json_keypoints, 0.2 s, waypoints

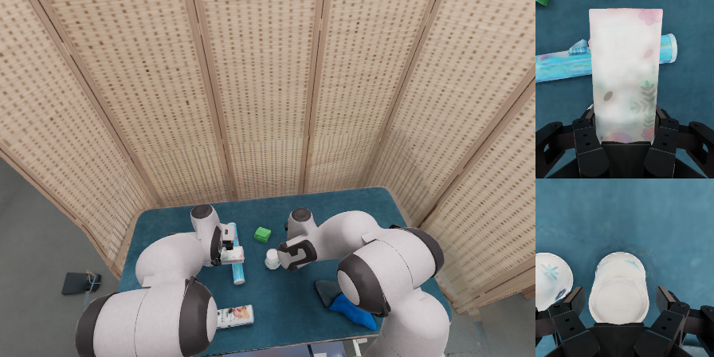R 449 -76 59, 0 0 -100, 2 -100 0, 76. L 436 254 133, 0 0 -100, -100 -1 0, 54. Camera -45 49 1141, 66 -2 -75, -6 -100 -3
{"right": {"points": [448.7, -76.2, 178.8, 448.3, -28.1, 58.8, 450.0, -124.5, 58.9]}, "left": {"points": [436.3, 253.4, 253.5, 399.3, 253.3, 133.5, 473.3, 253.9, 133.5]}}

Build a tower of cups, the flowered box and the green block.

{"right": {"points": [451.3, -81.4, 218.1, 450.6, -33.1, 98.1, 452.4, -130.0, 98.2]}, "left": {"points": [437.7, 223.8, 253.5, 400.7, 223.6, 133.5, 474.7, 224.3, 133.5]}}
